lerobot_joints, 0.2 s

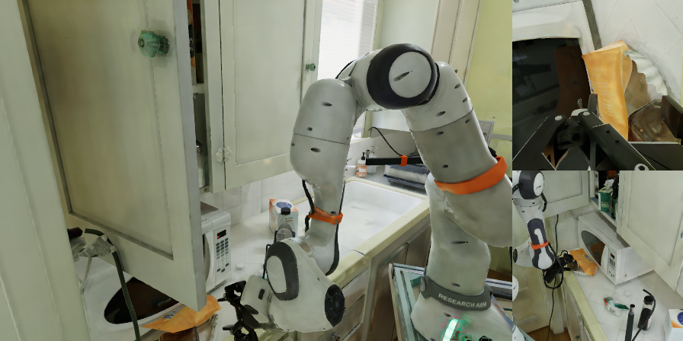R joints 12 27 13 -140 -128 127 90, 520 126 102, 79 -29 -54, -39 45 -80, 59. Camera 251 682 684, 30 -91 -30, -95 -31 0
{"j1.pos": 12.1, "j2.pos": 27.5, "j3.pos": 12.9, "j4.pos": -140.2, "j5.pos": -128.4, "j6.pos": 126.6, "j7.pos": 90.4, "grip.pos": 71}

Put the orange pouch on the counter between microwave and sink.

{"j1.pos": 12.5, "j2.pos": 28.5, "j3.pos": 13.3, "j4.pos": -139.2, "j5.pos": -129.0, "j6.pos": 125.8, "j7.pos": 90.9, "grip.pos": 72}
